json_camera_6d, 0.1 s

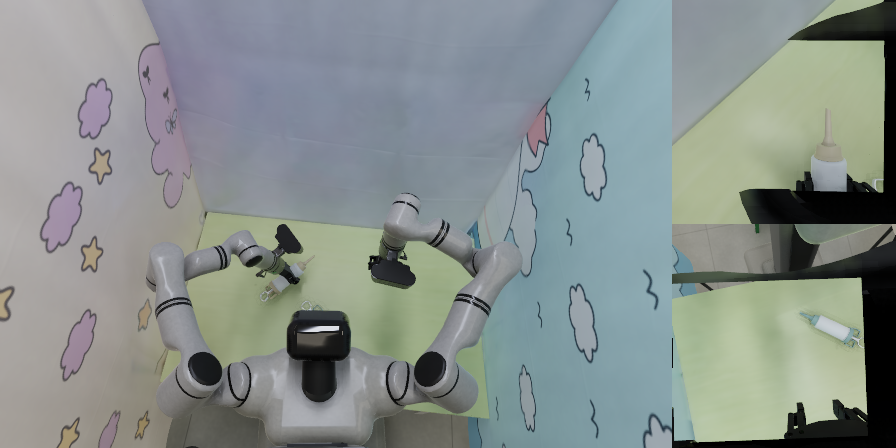R 128 132 1101, -3 47 88, -97 -22 9, 42. L -143 163 1307, 25 30 92, 58 72 -39, 42. Camera 1316, 2 -47 -88
{"right": {"position": [0.128, 0.132, 1.101], "rotation": [-0.241, 0.852, -0.465, -0.970, -0.225, 0.090], "gripper": 0.042}, "left": {"position": [-0.143, 0.163, 1.307], "rotation": [0.776, -0.631, -0.004, 0.580, 0.716, -0.388], "gripper": 0.042}}

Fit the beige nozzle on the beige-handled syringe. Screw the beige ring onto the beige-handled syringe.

{"right": {"position": [0.128, 0.132, 1.102], "rotation": [-0.241, 0.852, -0.465, -0.970, -0.225, 0.090], "gripper": 0.042}, "left": {"position": [-0.171, 0.178, 1.311], "rotation": [0.791, -0.604, 0.099, 0.591, 0.711, -0.382], "gripper": 0.000}}
